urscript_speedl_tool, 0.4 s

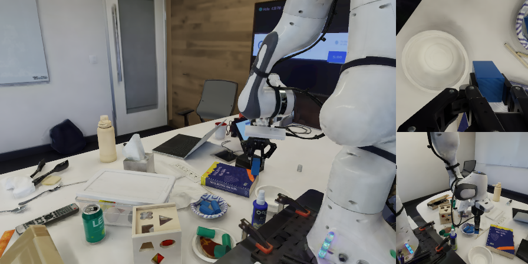R 241 435 863, 0 100 1, -98 0 18, 30. Camera 648, 1 34 94, 100 -3 0

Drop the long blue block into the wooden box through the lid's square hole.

speedl(in_tool([-0.002, -0.005, 0.003, 0.01, 0.01, 0.00]), a=5)
rq_move(254)
